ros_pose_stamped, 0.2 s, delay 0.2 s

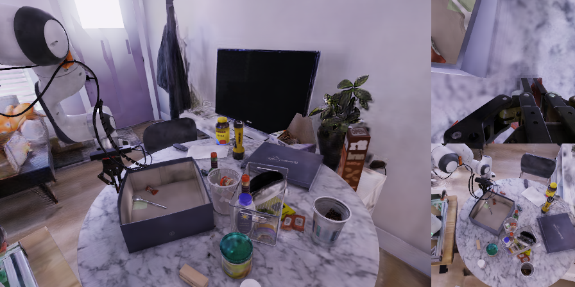R 395 344 21, -18 -37 -91, -90 43 0, 10. Camera 140 -434 571, 67 59 -45, 65 -76 -4
pose: {position: {x: 0.3948, y: 0.3442, z: 0.0209}, orientation: {x: 0.524, y: -0.825, z: 0.112, w: 0.179}}
gripper: {position: 0.0098}

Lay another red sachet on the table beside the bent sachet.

pose: {position: {x: 0.3959, y: 0.3494, z: 0.0167}, orientation: {x: 0.525, y: -0.824, z: 0.113, w: 0.179}}
gripper: {position: 0.0000}
